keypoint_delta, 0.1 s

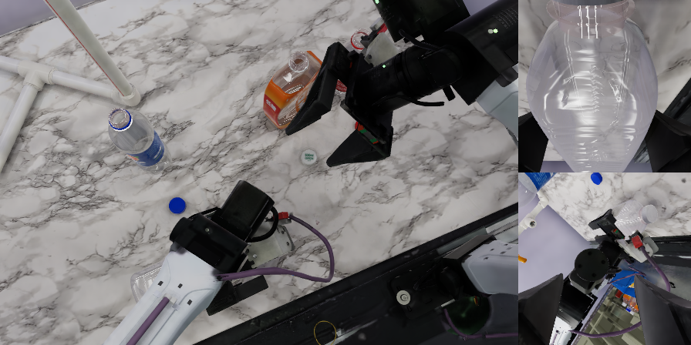R 75 535 174, -63 77 -10, 73 55 -41, 74. L -92 732 10, -2 100 -1, 42 0 -91, 89. Camera 777, 0 97 24, 100 0 0

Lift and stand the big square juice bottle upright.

L496506497496500500500502492
